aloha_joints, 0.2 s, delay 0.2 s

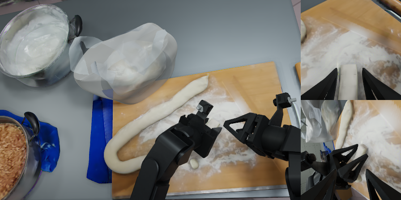R joints -36 0 20 -75 -70 -32 68, 541 30 100, 25 82 -52, -8 -52 -85, 49. L joints 26 -4 -11 78 19 -17 -60, 558 89 36, 59 -40 -70, -48 -87 9, 42. Camera 358 17 747, 31 33 -89, 23 -94 -27
[0.458, -0.078, -0.191, 1.363, 0.329, -0.297, -1.051, 0.42, -0.624, -0.005, 0.348, -1.314, -1.220, -0.550, 1.188, 0.49]

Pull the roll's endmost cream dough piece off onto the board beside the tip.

[0.436, -0.102, -0.226, 1.393, 0.274, -0.302, -1.019, 0.43, -0.629, 0.012, 0.377, -1.318, -1.256, -0.557, 1.163, 0.50]
